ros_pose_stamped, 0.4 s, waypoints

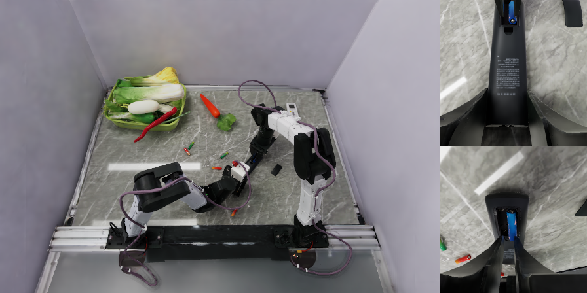R 330 -162 42, -1 -1 -100, -62 -78 1, 16. L 240 -88 18, 73 -59 -34, -63 -78 0, 47. Camera -181 20 953, 52 -3 -85, -1 -100 2
right_pose: {position: {x: 0.3300, y: -0.1620, z: 0.0422}, orientation: {x: 0.944, y: -0.331, z: -0.002, w: 0.007}}
right_gripper: {position: 0.0158}
left_pose: {position: {x: 0.2401, y: -0.0877, z: 0.0183}, orientation: {x: 0.773, y: -0.273, z: 0.540, w: 0.191}}
left_gripper: {position: 0.0474}

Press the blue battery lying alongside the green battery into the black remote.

right_pose: {position: {x: 0.3206, y: -0.1603, z: 0.0569}, orientation: {x: 0.930, y: -0.330, z: 0.149, w: 0.054}}
right_gripper: {position: 0.0167}
left_pose: {position: {x: 0.2398, y: -0.0879, z: 0.0183}, orientation: {x: 0.772, y: -0.275, z: 0.540, w: 0.193}}
left_gripper: {position: 0.0018}
